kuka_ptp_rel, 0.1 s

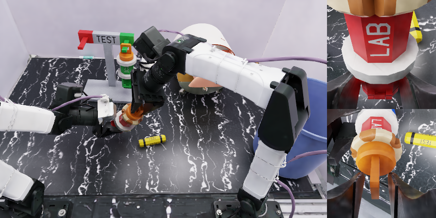R joints 49 96 92 -55 -6 36, 236 22 197, 27 44 -86, 31 -88 -36, 30. L joints -19 80 28 16 51 50, 267 91 86, 23 -91 -35, -93 -10 -35, 46. Camera -254 -10 708, 69 -6 -72, -2 -100 6

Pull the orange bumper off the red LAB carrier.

R: GRIP(25.8)
L: GRIP(0.0)
